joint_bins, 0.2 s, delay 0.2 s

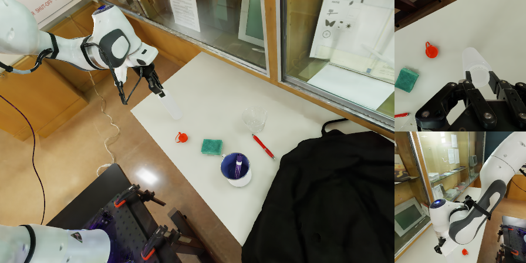R joints 27 27 0 -114 -2 141 55, 546 281 191, 1 -1 -100, 46 89 0, 35. Camera 386 -399 703, 18 60 -78, 70 -64 -33

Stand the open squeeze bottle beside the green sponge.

119 126 126 124 129 130 117 0
